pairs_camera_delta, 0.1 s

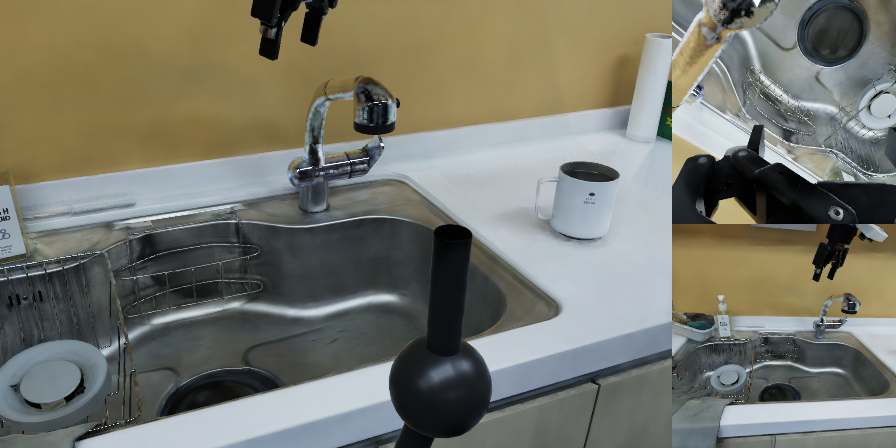R -56 -206 744, -23 81 54, -45 40 -79, 88. Camera 742, 0 -89 -45

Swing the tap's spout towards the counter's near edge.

done
